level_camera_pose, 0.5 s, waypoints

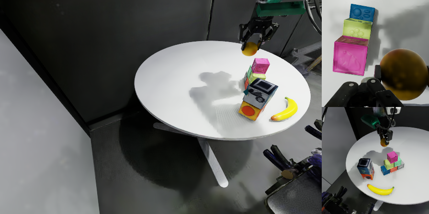R 368 298 623, -2 100 -1, -99 -2 11, 57. Camera 524, -6 71 70, 100 8 0
R592575406498600499401498511057

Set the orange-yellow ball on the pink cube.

R607575405500600500401500511018
